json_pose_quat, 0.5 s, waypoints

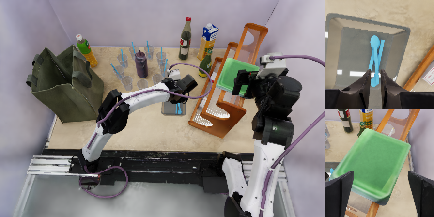R 254 -335 369, 97 -3 -24, 0 -100 9, 90. L 344 -100 74, 59 -4 -80, 18 -97 18, 15. Camera -144 -34 890, 46 1 -89, 2 -100 0
{"right": {"position": [0.254, -0.335, 0.369], "rotation": [0.037, 0.786, 0.027, 0.616], "gripper": 0.090}, "left": {"position": [0.344, -0.100, 0.074], "rotation": [0.057, 0.943, 0.115, 0.307], "gripper": 0.015}}

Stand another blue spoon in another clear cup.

{"right": {"position": [0.254, -0.336, 0.369]}, "left": {"position": [0.345, -0.105, 0.027], "rotation": [0.037, 0.940, 0.137, 0.311], "gripper": 0.014}}
